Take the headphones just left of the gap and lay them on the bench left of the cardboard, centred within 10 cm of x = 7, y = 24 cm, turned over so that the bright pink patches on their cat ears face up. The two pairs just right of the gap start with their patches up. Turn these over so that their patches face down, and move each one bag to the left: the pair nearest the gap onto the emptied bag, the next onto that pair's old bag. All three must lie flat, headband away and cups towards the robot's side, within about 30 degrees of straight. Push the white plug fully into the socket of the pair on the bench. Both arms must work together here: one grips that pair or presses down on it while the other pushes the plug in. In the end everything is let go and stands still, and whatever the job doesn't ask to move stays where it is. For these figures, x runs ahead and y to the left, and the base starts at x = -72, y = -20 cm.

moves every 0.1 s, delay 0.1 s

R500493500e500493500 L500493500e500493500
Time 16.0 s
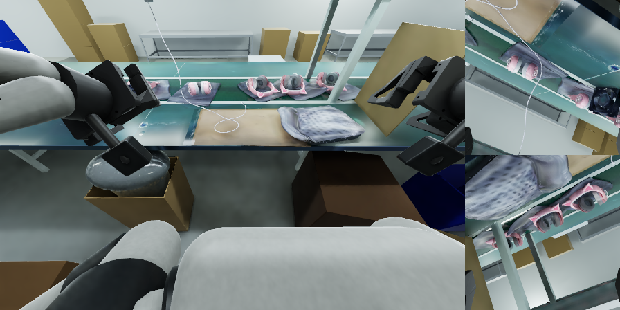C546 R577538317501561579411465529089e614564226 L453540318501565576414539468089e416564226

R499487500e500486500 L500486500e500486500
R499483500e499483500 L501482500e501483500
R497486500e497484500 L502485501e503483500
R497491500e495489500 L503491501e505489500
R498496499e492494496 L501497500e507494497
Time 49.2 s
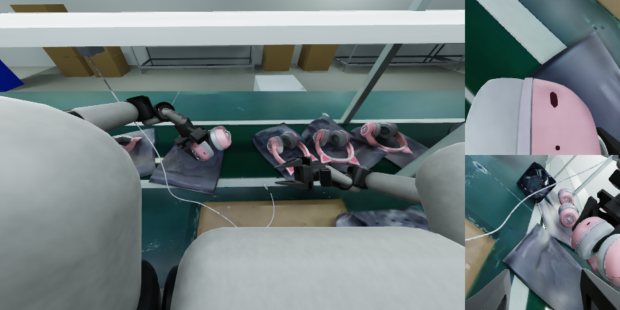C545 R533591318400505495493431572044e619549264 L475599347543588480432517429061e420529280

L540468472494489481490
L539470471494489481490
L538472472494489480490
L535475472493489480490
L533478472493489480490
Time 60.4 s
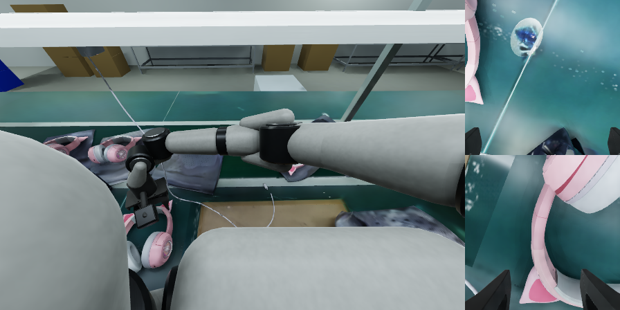C545 R445610298510598482411501454044e527542303 L394592278488599492413485454078e424498221

R565500522508502501488
R574512519507501500493
R571510521507502502500
R568508521506502503500 L508501500500503499500
R568509521506501502500 L517503500500506498500
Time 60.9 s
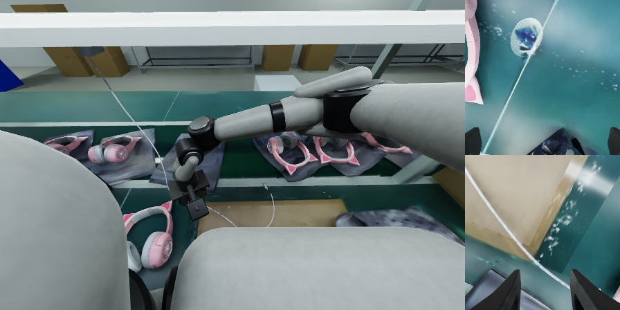C545 R475610305505600492411501454031e554528308 L394592278487599492412485454078e424498220

R568511525506501502500 L532507500499512495500
R565511525506501503500 L540509499499515493500
R564512528506501503500 L550511498499520491500
R563513529505501502500 L556512498499522490500
R561514531505501502500 L560513499499523490500
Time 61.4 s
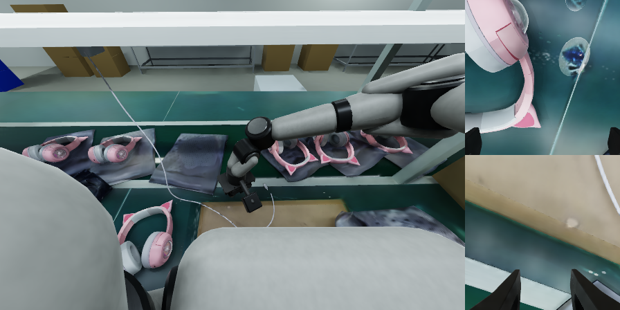C545 R506616317499600503411500455031e580523301 L413597277496600493403494477078e424499219

R559515531505500503500 L560514499499523491500
R555516526503501502500 L554516500499516493500
R550515524503501501500 L548518502500510496500
R537511518 L533517501500505499500
R528508512501501501500 L525514497
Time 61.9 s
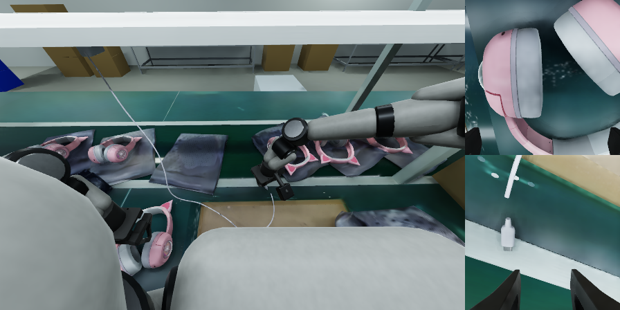C545 R531622330494599511411500454031e594522293 L439605277505600493400506505078e422501223

R514503507e509505495 L511507499
R507501503 L505502498
R504501500
R504501499
R504501500
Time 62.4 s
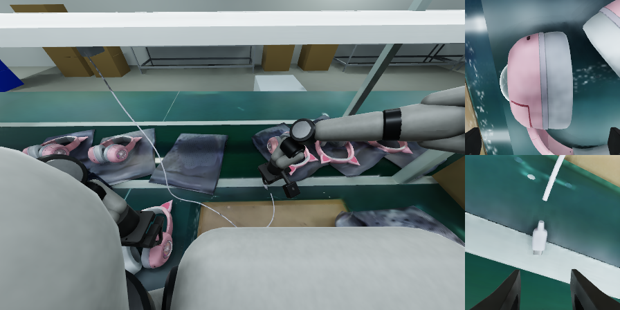C545 R536624333492599511411498455031e597524291 L443608277506600492400506506078e421502225

R503501500
R503500499
R502500500
hold
hold
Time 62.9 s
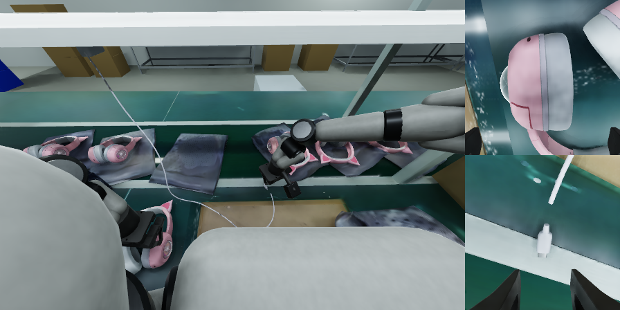C545 R537624333493599512411499455031e597524291 L443608277506600492400506506078e421502226

hold
R499506501500503500500 L503509499499499500500
R498512503500507500500 L505518498499498500500
R496518503500509500500 L507527496
R496520502499508500500 L505531496500498500500
R496519499499505501500 L502531497
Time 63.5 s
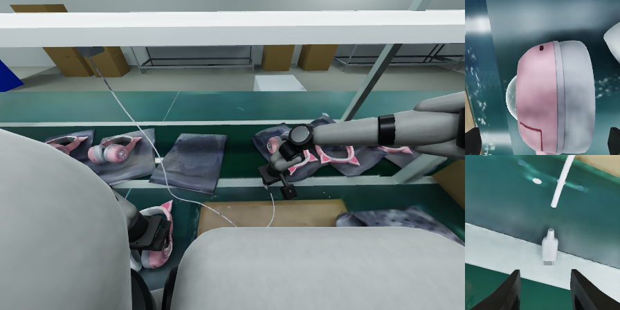C545 R537629335496599513407501463031e596527292 L446615276507599492400507504078e419504231

R497516498 L500529496
R498513499 L499525498
R498512501 L500523497
R497507500 L500514498
R497503499 L499505499
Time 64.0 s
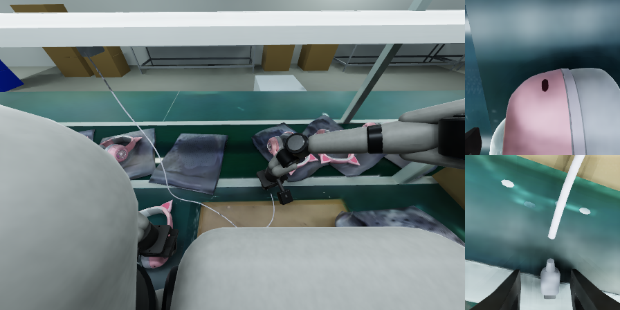C545 R537636334496599513406501466031e596532293 L447628275507599492400507503078e417508240

R497501499 L498500500
R497501499 L497500501
R497501499 L497500501
R497501499 L497500501
R497501499 L498500501
R497501499
R497501499
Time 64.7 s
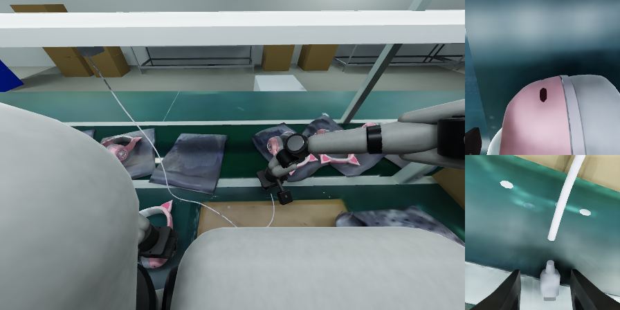C545 R537636334496599513406501466031e595532293 L447629275506599492400507503078e416509241

R497501499
R497501499
R497501499
R497501499
R498500499
R497500499
R497500499500500501468 L500499500500500500466
R497500499500500501468 L500499500500500500466
R498500499499500501482 L500499499500500500479
R498500499499500501490 L500499499500500499485
R497500499499500501490 L500499500500500499485
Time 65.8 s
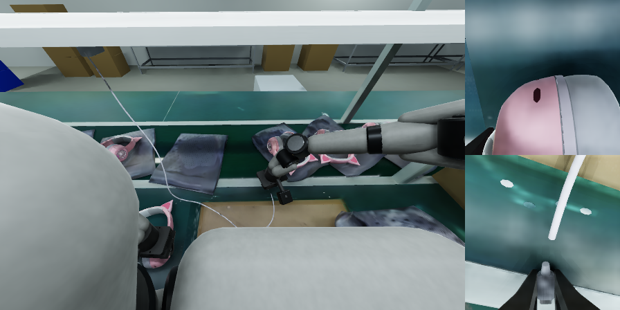C545 R537636334496599513406500466011e595532293 L447629275506599492400507504061e416509241

R498500499500500500490 L501500500500500500485
R498491499499500501490 L499498502500497499490
R498482499499500502490 L497495503501494497490
R496467498497499504490 L493492507501488495490
R495455497497500506490 L490490509502484494490
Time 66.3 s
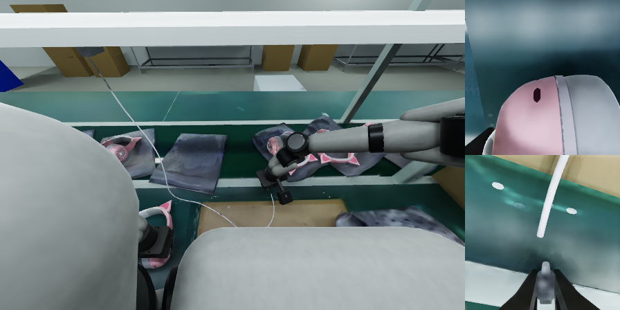C545 R535633333493599510406497465011e596531293 L447628275510599492400509498061e417508240

R478461486495500511490 L487487515503480493490
R463472472492500514490 L487485515503478492490
R454484461489499516490 L485487518504478492490
R452488460489499516490 L486489516504478492490
R452491461489499516490 L487491515504480493490
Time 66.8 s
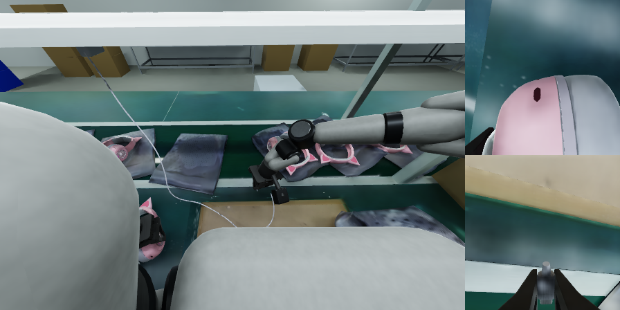C545 R519619321472596497410473466011e598526291 L441623281524597501409523465061e418505235

R448489459489499517490 L489493512503482493490
R448489459489499517490 L492495509502487495490
R449489459489499516490e496530506 L494495508502490496490
R450490459489499516490e493534506 L497496506502495498490
R450489460489499516490 L497497505
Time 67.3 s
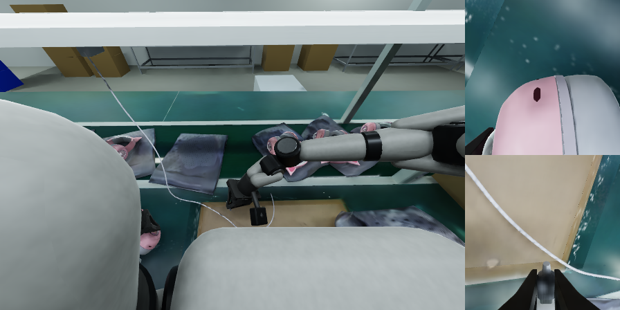C545 R494615301447582480423443473011e595537294 L438621284531595511423531445061e419505233

R453490463490499516490 L498497504
R455492464490498515490 L499497504
R458495466491498514490 L499497504
R460496471492499513490 L500498502
R464500475492499512490
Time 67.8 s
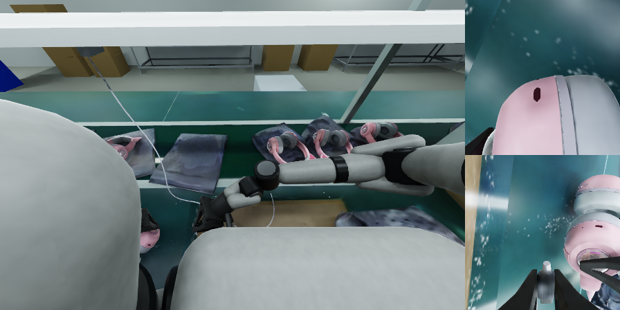C545 R471611283428560466442420484011e588555296 L437621285531594512423532445061e419504233

R465501477492499512490
R466502479492499512490
R468503479492499512490
R471504483494500510490e478532490
R474504485495499508490e478528489
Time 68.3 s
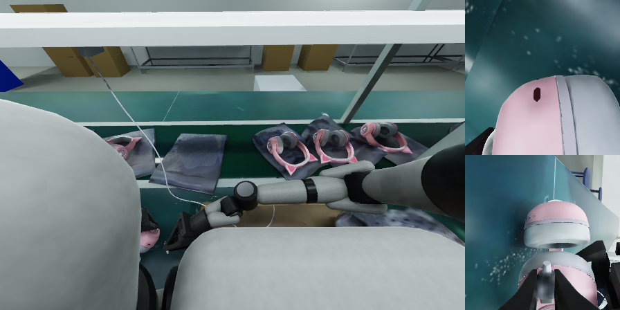C545 R454613272418538458460409495011e577571294 L437621285531594512423532445061e419504233

R479503493496499505490
R483502503
R492500505
R497499505
R501501502
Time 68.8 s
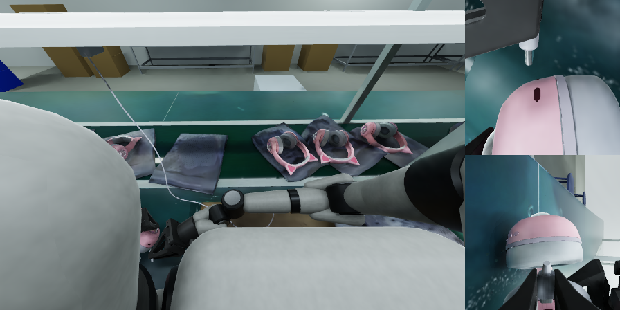C545 R446614269416531456466406499010e569579292 L437621285531594512423532445061e419504233

R501500503
R501500503
R501500503
R501500502
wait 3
R498500502
R495501503
R494502505
R494499504
R495498504
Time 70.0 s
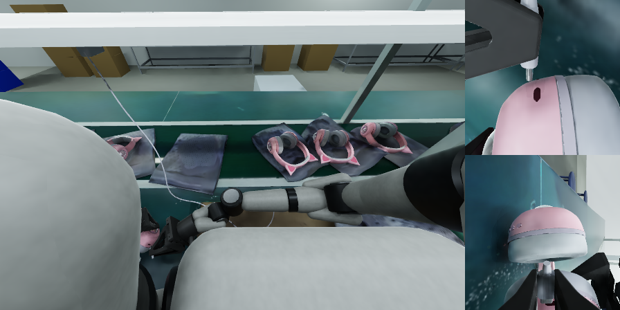C545 R445615271416532456465406498010e568579292 L437621286531594512423532445061e419504233

R495499504
R495500506
R495501507
R496501507
R495501508
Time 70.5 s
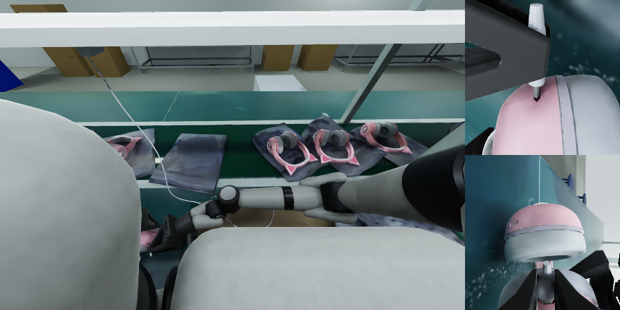C545 R443615272417532455466406497010e566579293 L437621286530594513423532445061e419504233

R496501507
R497501507
R498501506 L502500499
R499501506 L502500499
R499501506 L502500499
R499501505 L502500499
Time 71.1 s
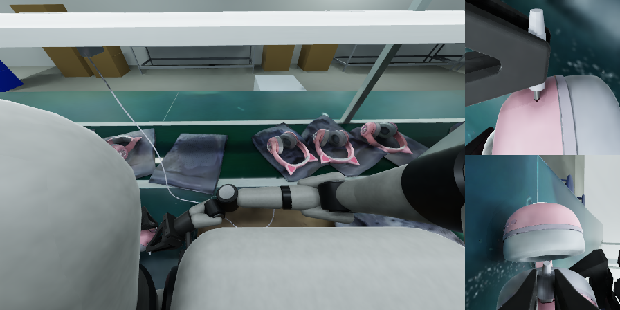C545 R442615273416531455466406497011e565579293 L436621286530595513423532445061e419504233

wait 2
R500499500
R501498498
R501498498
R501498498
R501498498500500500535
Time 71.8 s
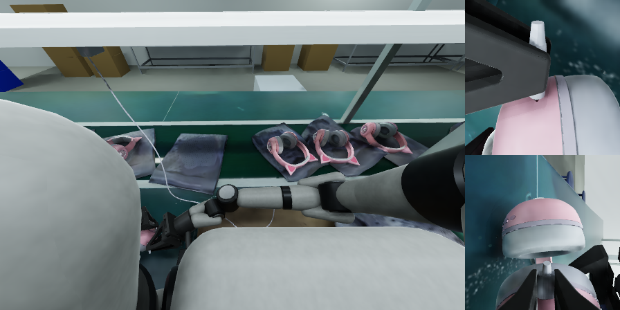C545 R442615274416531456466406498011e565579293 L436621286530594513423532445061e419504233

R501498498500500500535
R501499497500499500528
R501498495500498500508 L497498503
R500497495 L497498503
R500498496 L497499502
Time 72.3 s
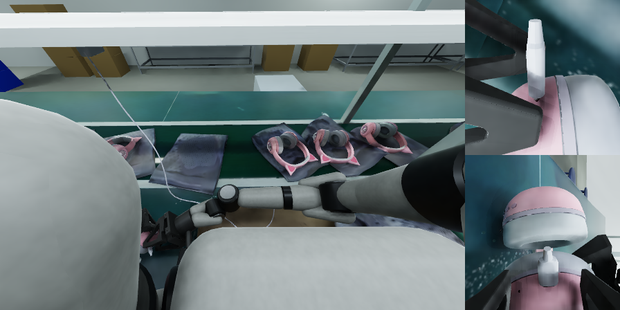C545 R442615275416532457465406498044e566579293 L437621285531594512423532444061e419504233

R500498497 L498499502
R509496501 L498499501
R518493505 L498499501
R531492514499503499500
R539492521497506498500
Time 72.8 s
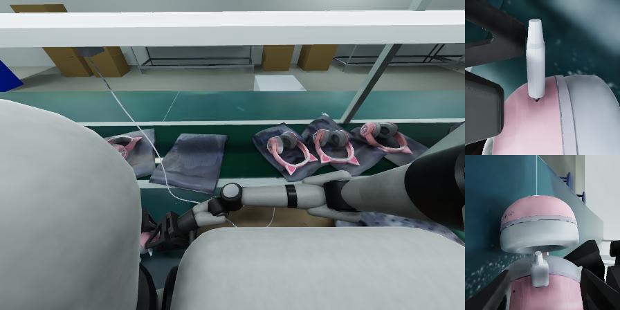C545 R446613274416531456466406499044e570577293 L437621285531594512423532444061e419504233

R540495526492513496500 L501500499500503501490
R538499530488519494500 L502501498499506502490
R538502529487521493500 L504502495499510504490
R539503529487521492500 L508503492498514505490
R539502530487521493500 L511505489498518506490
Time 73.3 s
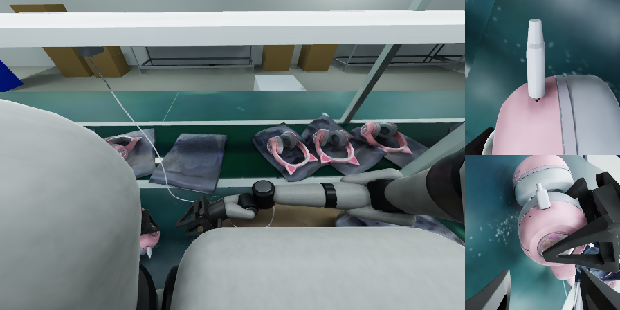C545 R465610286409531473462411525044e590569288 L438622284528595509417529452061e418505233

R539501530487521493500 L511507486497521507490
R539501530487521493500 L512507485497522508490
R539500529487521493500 L511506487497522508490
R539500531487521493500 L510506488497519507490
R539500531487521493500 L509508489498517507490
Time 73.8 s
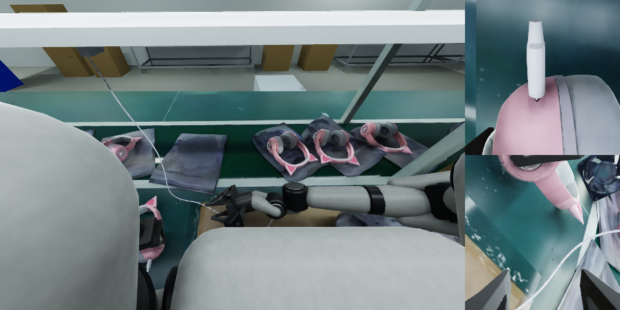C545 R483610299408539498468426559044e605559279 L442625279517598497403517483061e418506236

R539499531487521493500 L508508489498516506490
R540499530487521493500 L508508490498514505490
R540500531488521493500 L505507492498511504490
R540500531488521493500 L504506492498509503490
R540500532487521493500 L502504494499505502490
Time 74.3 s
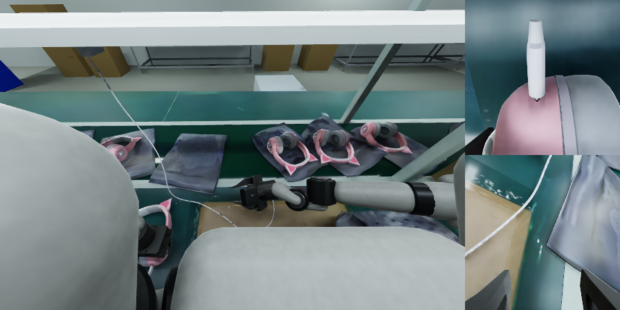C545 R502610313416551519487448584044e614547272 L446628275508599493401508506061e417508240

R540499532488520493500 L501502495
R540500532488520493500 L500501496499501501520
R540500531487520493500e501474499 L500501497499501501520
R540500531487520493500e499475501 L500501497499501501516
R542500535489521492500 L500501497
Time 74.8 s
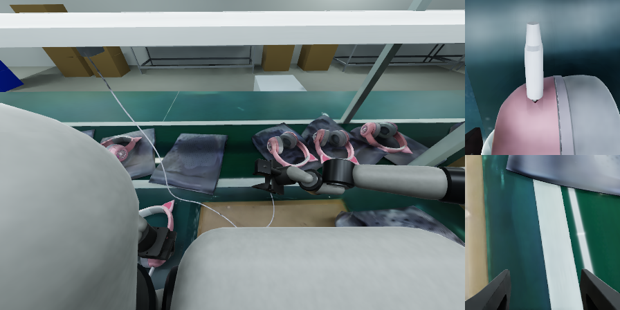C545 R520610327431566530515471595044e616536269 L446629275507599492401507509078e417508240

R542500535489521492500 L500491498
R542501532487521493500 L499482499
R541500533487521493500 L496467504
R539499533488520493500 L494457507
R536499532488519493500 L498450509
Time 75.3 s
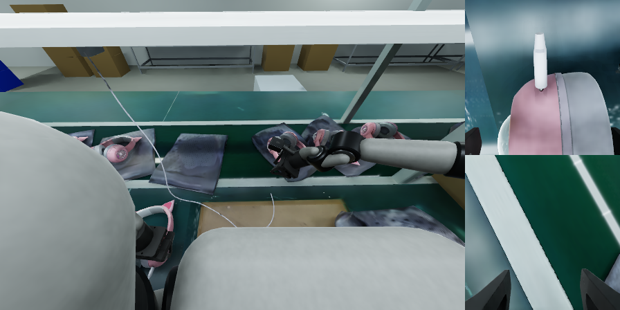C545 R541611343453582534547491588044e615531271 L446620273506599490401507510079e418506235

R537499532488520493500 L502447508
R533498529489518494500 L509449509
R529498526490516495500 L512453508
R521499519493512496500 L512464505
R515499515495508497500 L508474504
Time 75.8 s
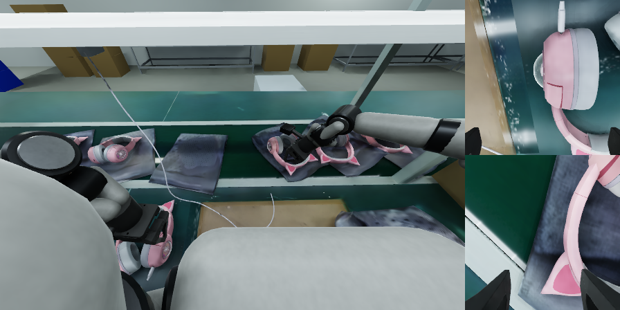C545 R559612356472592527572501570044e612532279 L450597277507599490401507510079e422501222

R506499507497504498500 L503487502e501503494
R502498505 L500495502e500504496
R500498502 L498498503
R500498502 L499497503
R501498501 L499498501
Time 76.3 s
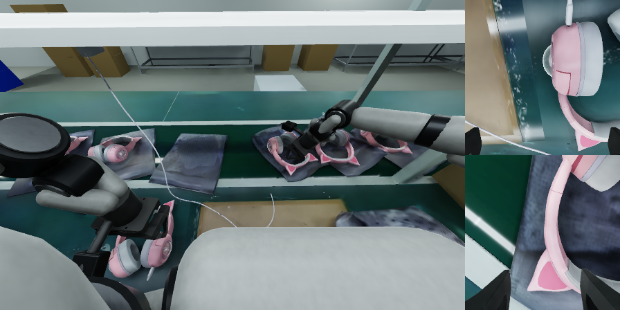C545 R561612358475594525575503566044e610533281 L451592277506599491401507510079e423501220

R501498501 L499498501
R501499502 L499499501
hold
hold
hold
